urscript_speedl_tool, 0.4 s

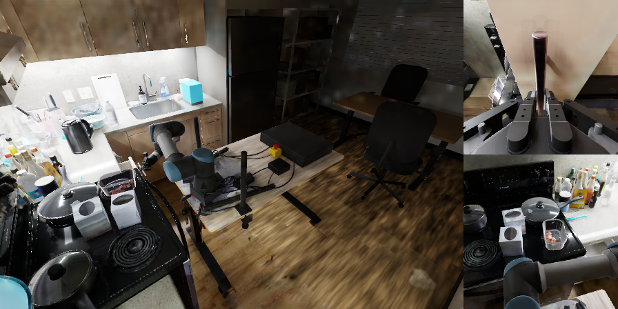R -689 1022 1302, -28 0 -96, -1 100 0, 12. Camera 885, 0 56 83, 100 0 0

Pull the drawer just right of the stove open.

speedl(in_tool([-0.034, 0.000, -0.045, 0.00, 0.00, 0.00]), a=5)
rq_move(255)
